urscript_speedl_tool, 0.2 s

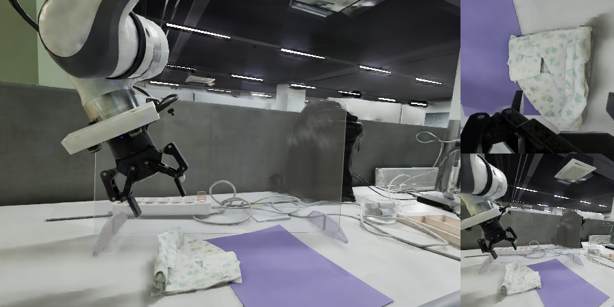R -122 154 427, 44 90 6, -89 44 -14, 89. Camera 291, 1 10 99, 100 -6 0

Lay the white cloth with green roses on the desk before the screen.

halt
